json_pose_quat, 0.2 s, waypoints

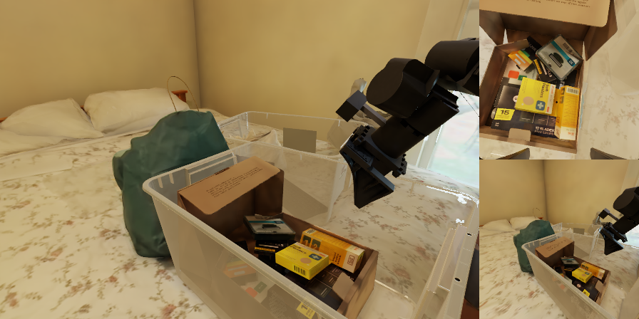R 253 314 191, 54 10 -84, 25 -97 4, 73. Camera 107 766 449, 67 -61 -42, -67 -74 0
{"arm": {"position": [0.253, 0.314, 0.191], "rotation": [0.017, -0.950, -0.125, -0.285], "gripper": 0.073}}

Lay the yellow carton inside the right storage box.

{"arm": {"position": [0.247, 0.346, 0.181], "rotation": [0.026, -0.949, -0.113, -0.292], "gripper": 0.074}}
